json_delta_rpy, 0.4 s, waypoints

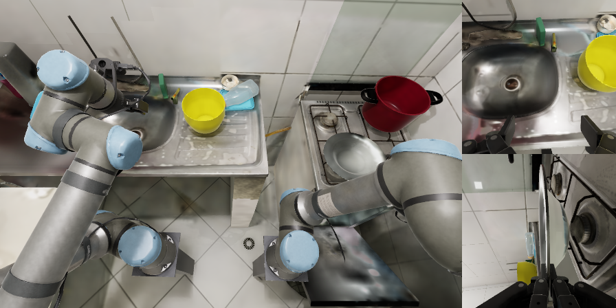R 275 -576 814, 76 64 -13, -13 -5 -99, 5. L 374 303 1053, 44 -1 -90, -1 -100 1, 88. Camera -100 -21 1642, 49 0 -87, 3 -100 2

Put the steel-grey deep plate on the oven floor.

{"right": {"position": {"x": -10.0, "y": -4.1, "z": 22.1}, "rotation": {"roll": -0.1, "pitch": 0.1, "yaw": 0.0}, "grip": 0.00}}
